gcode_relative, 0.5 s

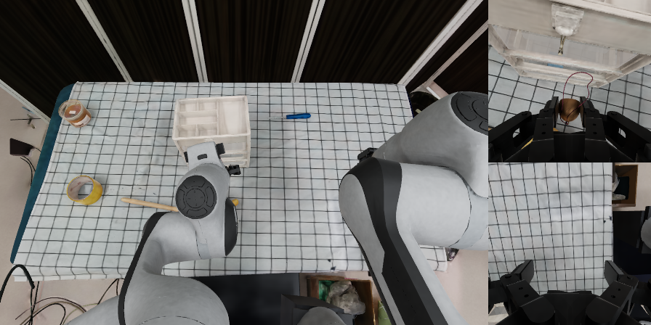R 333 -247 317, -1 1 -100, -100 0 1, 85. L 406 85 170, 46 1 -89, 29 -95 14, 26. Camera 156 -3 885, 37 2 -93, 9 -100 1

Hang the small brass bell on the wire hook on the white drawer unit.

T2 G91 G1 X1.0 Y-1.7 Z-1.8 A0.0 B-0.2 C0.4 S0.3
